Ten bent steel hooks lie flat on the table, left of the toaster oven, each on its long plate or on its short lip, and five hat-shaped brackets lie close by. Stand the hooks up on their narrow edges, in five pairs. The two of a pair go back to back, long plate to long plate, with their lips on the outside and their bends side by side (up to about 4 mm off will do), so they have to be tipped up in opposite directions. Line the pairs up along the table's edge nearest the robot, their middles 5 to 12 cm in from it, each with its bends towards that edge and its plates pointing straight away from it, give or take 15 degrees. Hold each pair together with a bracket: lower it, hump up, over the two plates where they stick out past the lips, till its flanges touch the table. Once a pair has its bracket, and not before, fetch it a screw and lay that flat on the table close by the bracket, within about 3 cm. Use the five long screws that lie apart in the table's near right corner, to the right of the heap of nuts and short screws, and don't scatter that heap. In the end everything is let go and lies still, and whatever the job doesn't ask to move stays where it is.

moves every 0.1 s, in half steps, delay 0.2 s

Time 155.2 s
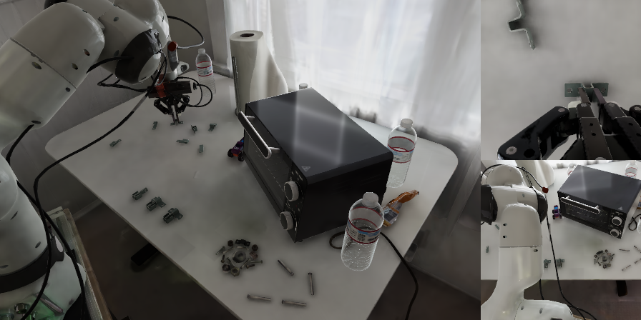C538 R425658516500600501401500486010e431543407

hold
hold
hold
hold
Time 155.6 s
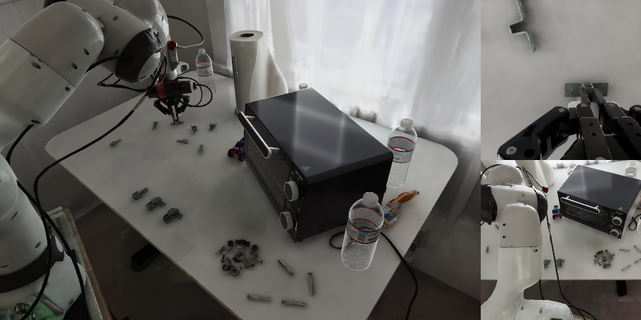C538 R425658516501600500401501486010e431542406

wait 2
R500496500
R500490500
R500472492500502500490
R496454482500504500490
R493446455501512501490
R489444428500518503490
R487448416501520504490
R484460405501522504490
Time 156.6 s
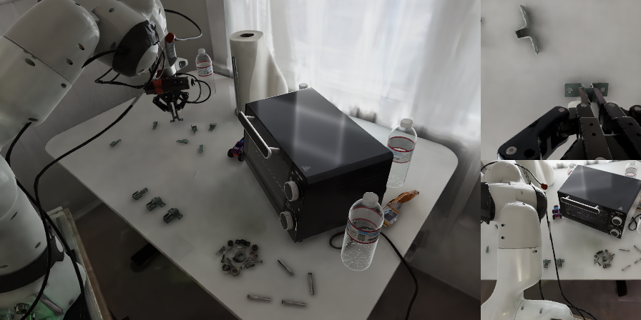C538 R426653514503600500401503489010e431538405

R480470400504524504490
R476476396506524506490
R474478395506526506490
R474478395506526506490
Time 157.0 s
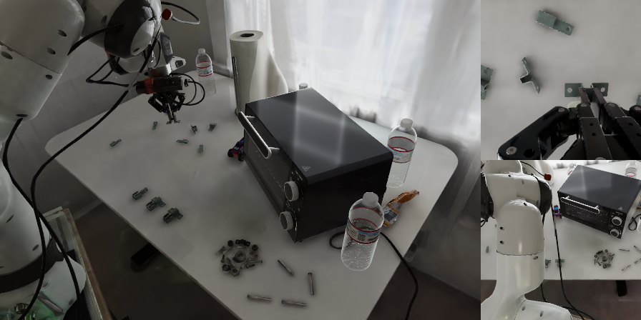C538 R426648501503600498400503501010e433527397

R474476397507526504490
R471476400507526504490
R471476403507526504490
R473476405507526504490
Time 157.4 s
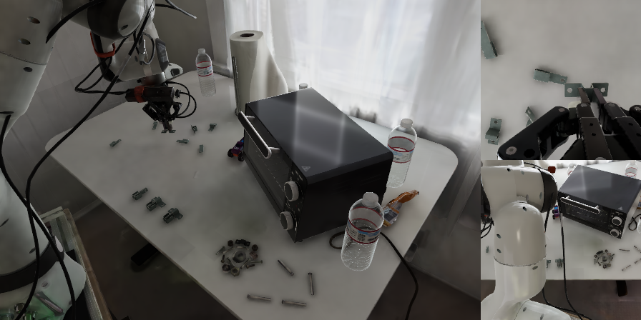C538 R424648485502600497401503514010e433517388

R473476407508526503490
R474478409507526502490
R473480410507526502490
R474480412507524502490
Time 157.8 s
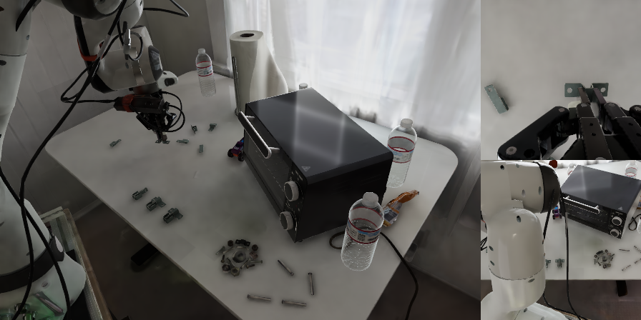C538 R422647469502600497404502528010e430508380

R474482414510524502490
R477482417510524502490
R477486417508524500490e455452447
R478488419508524500490
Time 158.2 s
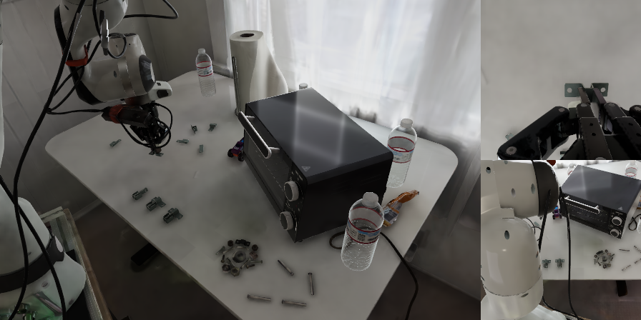C538 R420648454501600496409502541010e425501373

R478490422510524499490
R481494427510524499490
R482496437510520499490
R483496453510518499490
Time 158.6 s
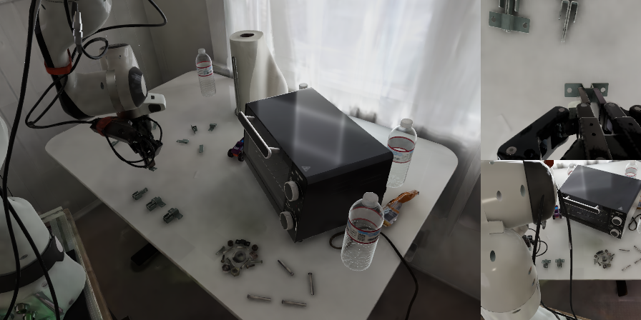C538 R418649438500600496415502553010e420495367

R487494469510514499490
R491494481510510499490
R493492498510506499490
R496496507510502499490
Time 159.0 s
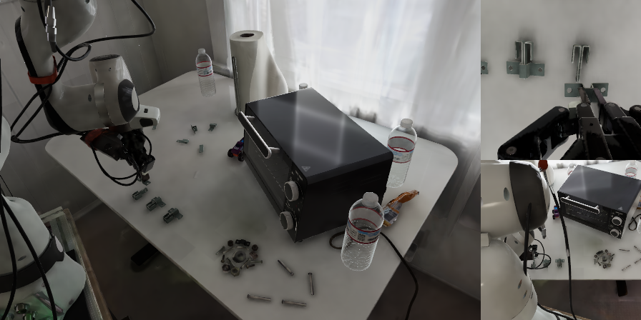C538 R417651426501600496422503562010e415492364

R495498513510502499490
R493500515511500500490
R490502518510498502490
R485502519510498502490
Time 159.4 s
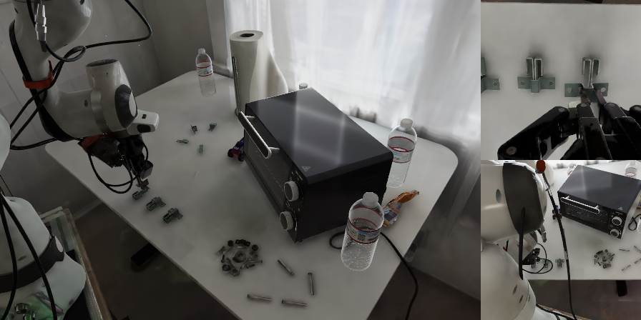C538 R417652421501600496425504566010e413491363

R485502522510498502490
R485502528510496502490
R486502532510494502490
R485500536510494502490
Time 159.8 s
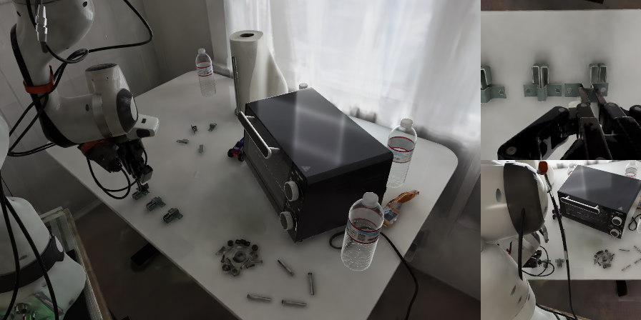C538 R417653419502600496426504568011e414492363

R483500538508494503490
R483498538510494504490
R483498538510494504490
R483498538510494504490
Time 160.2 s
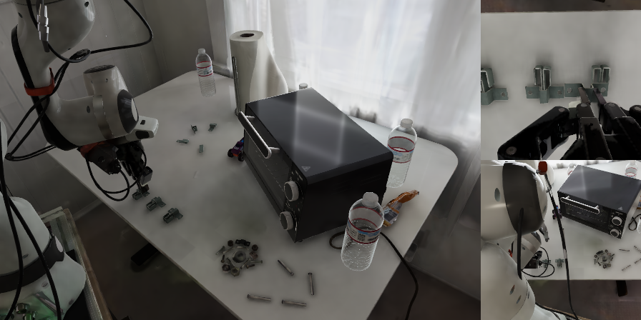C538 R417653419503600496427505568011e414492364

R483498538510494504490
R486498532507494504490
R492500524504496502490
R497500517
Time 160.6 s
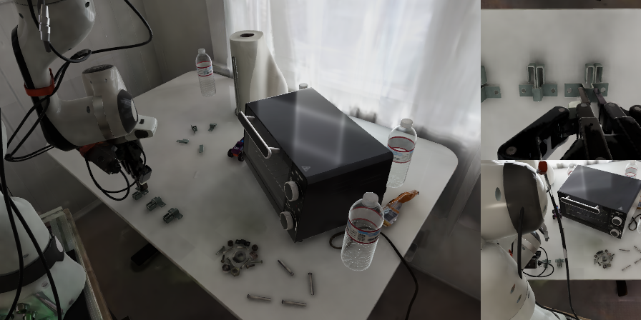C538 R416653421502600499426502567011e414492364

R498500510
R501500504e511504497
Re507502496
R503500497
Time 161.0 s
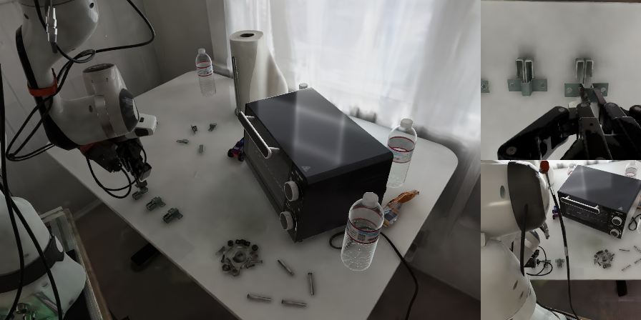C538 R415653424501600500425500566011e415493365

R504500493
R504500493
R504500493
R503500494
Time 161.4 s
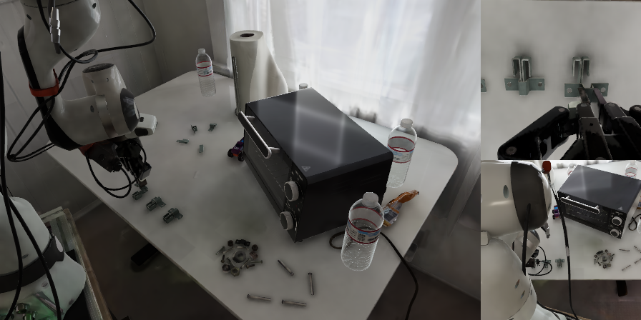C538 R415653424501600501425500566011e416493365

R502500496
hold
hold
hold
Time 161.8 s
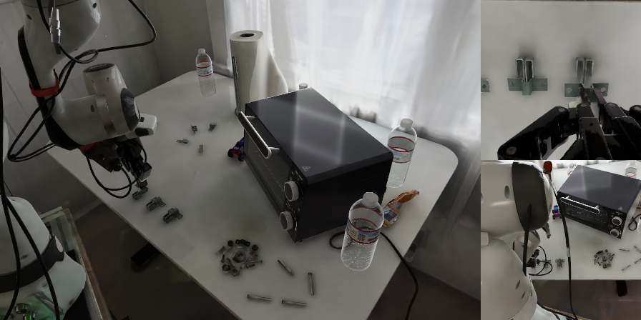C538 R415653423501600500425501566011e416493364

R503502500500502500490
R506506500500504500490
R506506500
R506506503
R503504503
R503504503
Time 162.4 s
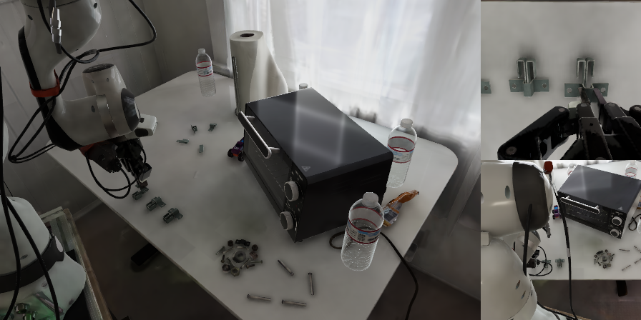C538 R416653423502600500426501567011e417493364

R503504503
R503504503
R501502504
R498502504
R497500503
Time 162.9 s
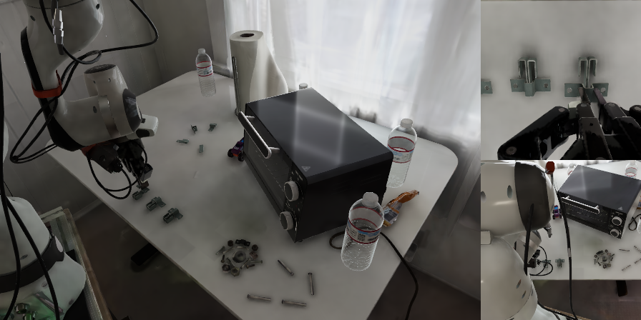C538 R416654423501600500426501567011e417493365

hold
hold
hold
hold
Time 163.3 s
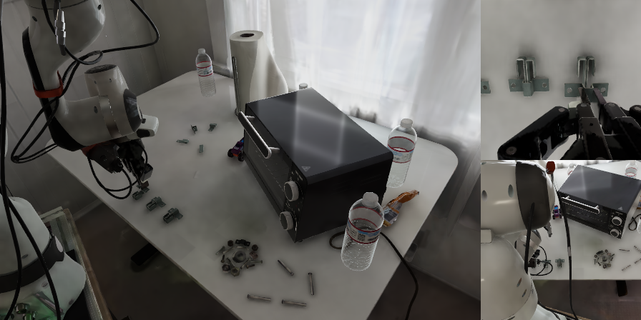C538 R416654423501600500426501567011e418494365

R500504500
R500508500
R500508500
R499506501
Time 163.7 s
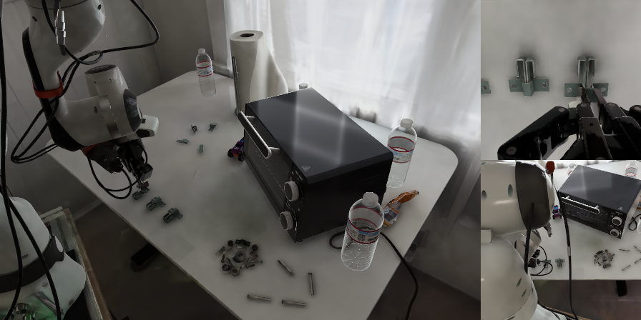C538 R416654423501600500426501567011e418494365

R497504503
hold
hold
hold
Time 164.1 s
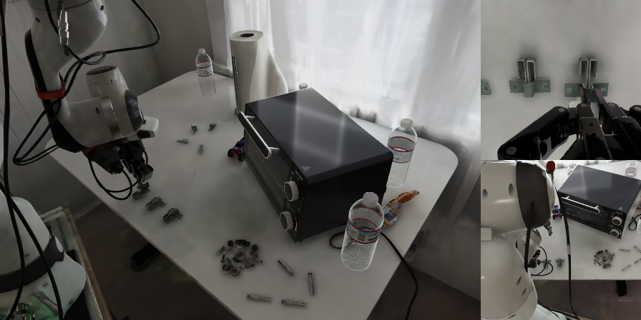C538 R416655423502600500426501567011e418494366

hold
hold
hold
hold
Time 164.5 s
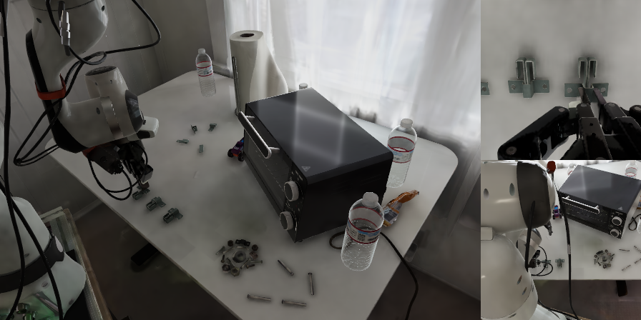C538 R416655423501600500426501567011e419494366

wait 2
R500500500
R500502500
R500506500
R499508501
R497506503
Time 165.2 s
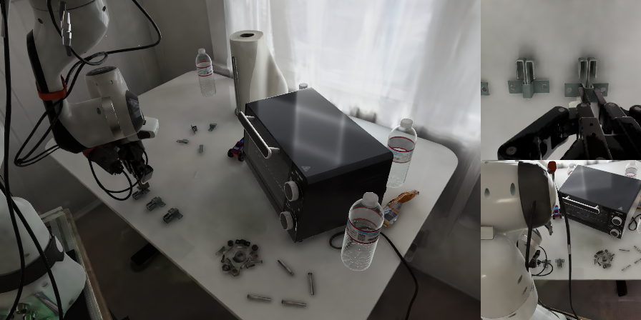C538 R416655423502600500426501567011e419494366

R497504503
R497504503
R497504503
R497504503
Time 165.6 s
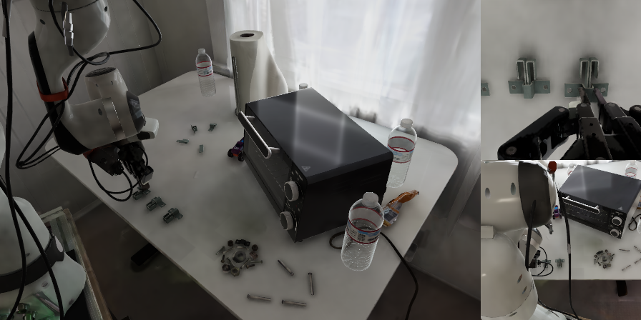C538 R416655423502600500426502567011e419495366

R497504503
R497504503
R497504503
R497504503
R497504503
R497504503
R497504503
R497504503
R497500503
R497496503
R497494503
R497490503
R497488503
R499486501
R500484497
R504482493
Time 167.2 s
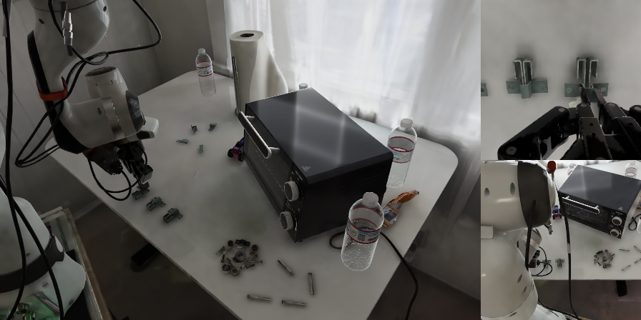C538 R415655424501600500427501568011e419494366

R507484490
R510486488
R510488485
R510490482
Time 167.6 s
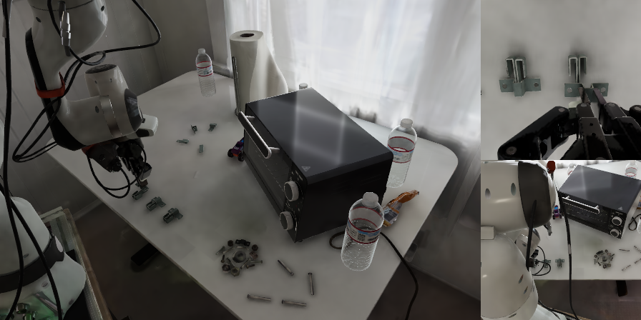C538 R415654426500600501427499568011e419494366

R510490482
R510490482
R509490483
R506492486
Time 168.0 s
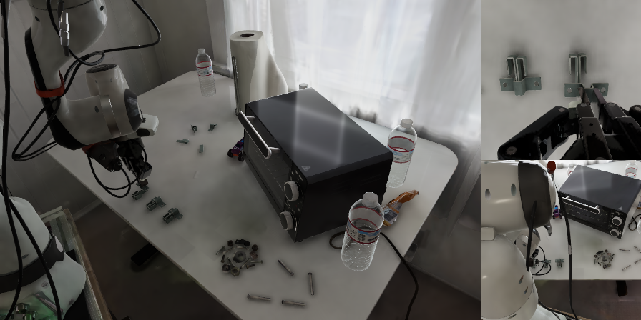C538 R415654425500600501427499568011e418494365

R502496490
R502498496
hold
hold
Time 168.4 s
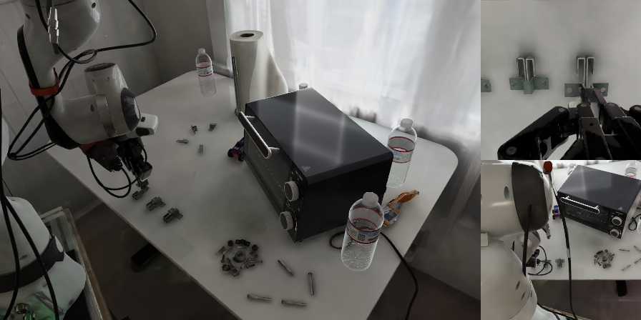C538 R416653423501600500426501567011e416493364

hold
R500504503
R498502504
R498502504
R498502504
R498502504
R498502504
R498508504501498501490
R497512506501496501490
R497512506
R497510506
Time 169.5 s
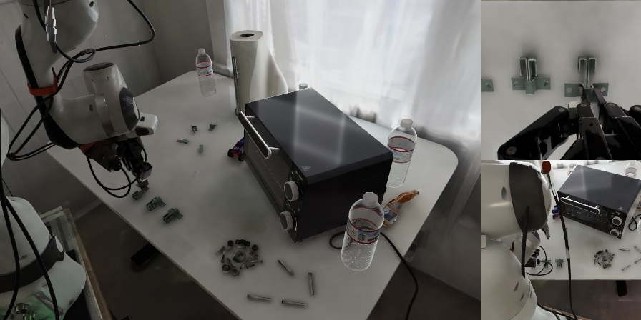C538 R416653423502600500425501567011e416493364

R496506507
R496504507
R497504506
R496502504
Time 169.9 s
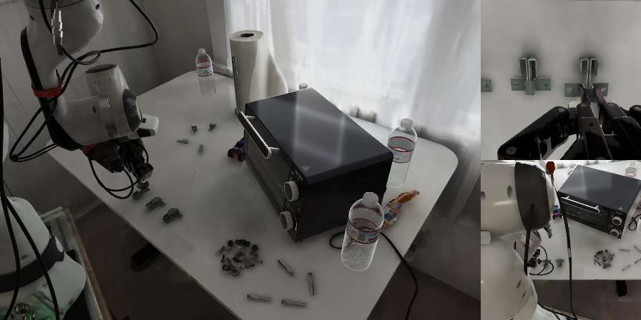C538 R416653423501600500425501566011e417493365

R496502504
R496502504
R497500503
hold
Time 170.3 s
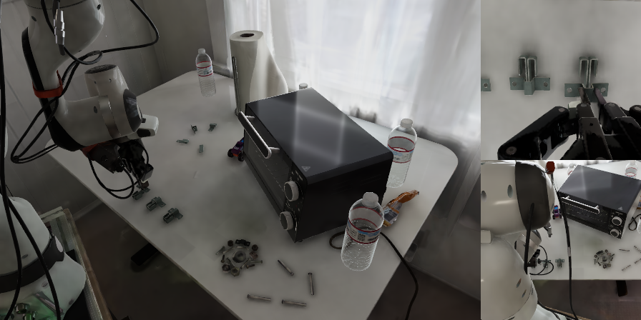C538 R416654423501600500424501565011e418493365

hold
R499504501
R499508501
R499508501
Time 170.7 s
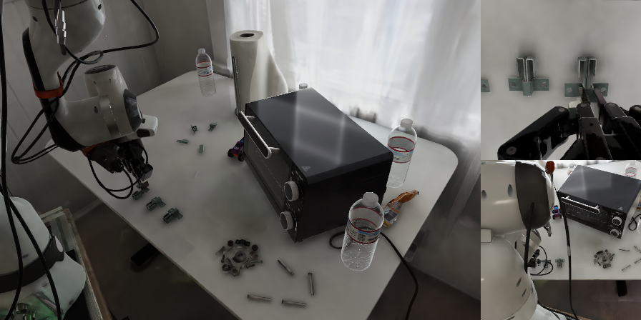C538 R416654423501600500425501566011e418494365

R497506503
R497502503
hold
hold
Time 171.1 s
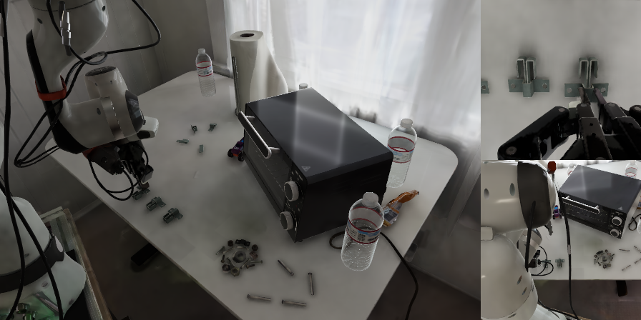C538 R416655423501600500425501566011e419494366

hold
R500502500
R500504500
R500506500
R500508500
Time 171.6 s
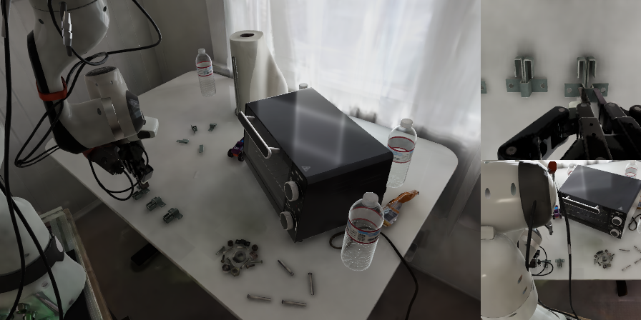C538 R416655424501600501425500566011e419495366

R499506501
R499504501
hold
hold
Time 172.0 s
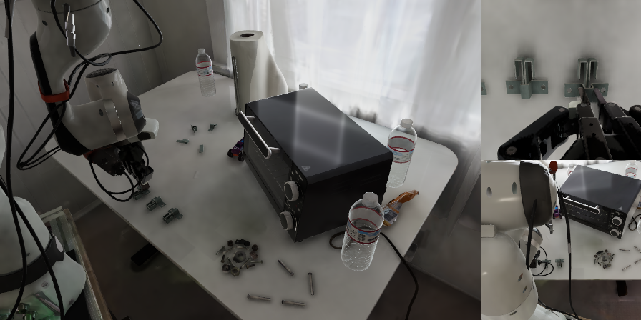C538 R416656424501600501425500566011e420495367

hold
R500504500
R501506499
R500508500
R500510500
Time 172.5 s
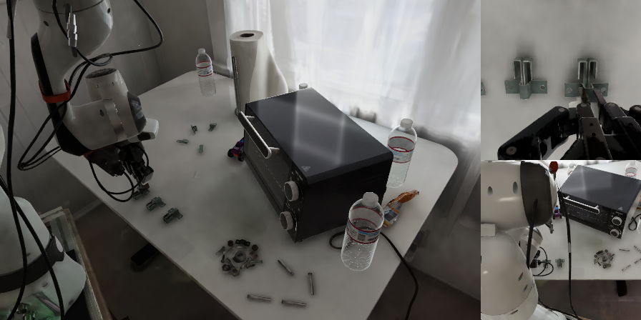C538 R416656424501600501425501566011e420495367

R499510501
R499510501
R499508501
R500504503
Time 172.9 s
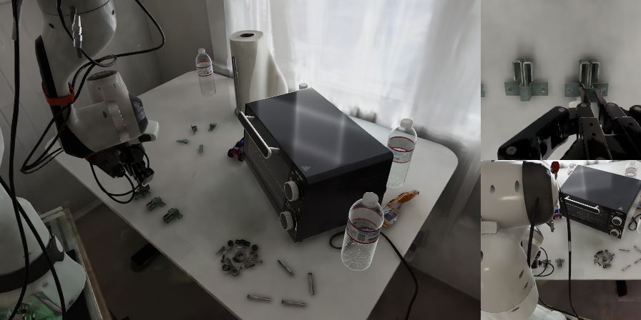C538 R416658423501600501425501566011e421496368

hold
hold
hold
hold
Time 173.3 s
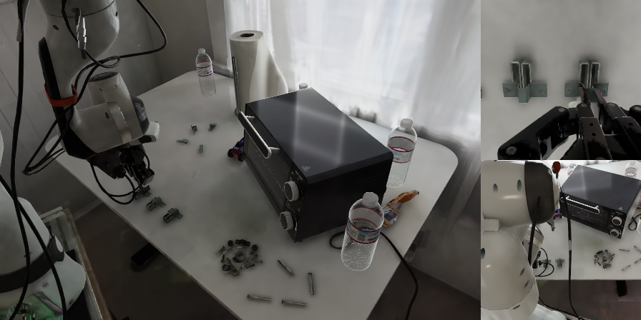C538 R416658424501600501425500566011e422497369

hold
R499500499499500501540
R499500499499500501540
R499500499499500501540
R500500500500500500540
R500500500500500500532
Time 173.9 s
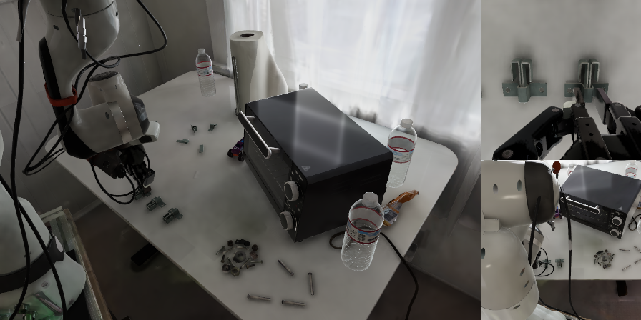C538 R416658424501600501425500566024e422497369

R500500500500500500523
R500500500500500500514
R500500500500500500506
hold
